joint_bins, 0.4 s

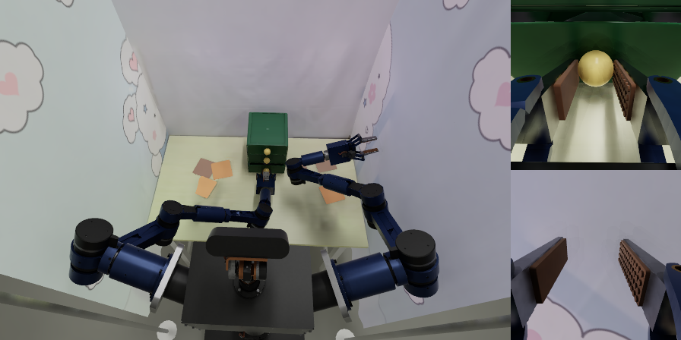R joints 157 -90 38 6 -134 0, 526 -457 342, 12 -95 27, -45 -30 -84, 46. L joints 29 116 -37 -2 65 -111, 562 -36 45, 85 -1 -53, -1 -100 0, 30. Camera -187 -29 1282, 52 3 -85, 4 -100 -1

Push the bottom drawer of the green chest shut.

128 128 128 128 128 128 152 125 133 144 125 117 130 78
